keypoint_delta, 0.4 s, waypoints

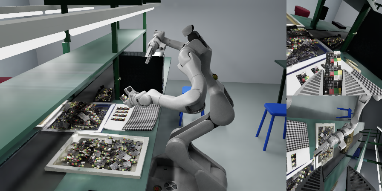R 28 416 1934, -32 42 -85, -1 -90 -44, 51. L -112 661 1708, -34 36 87, 77 -42 48, 39. Base. Camera 841, 0 34 94, 100 0 0

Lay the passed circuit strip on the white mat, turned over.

R500500500500504502500496498 L514538522417545450451527420 B500500500
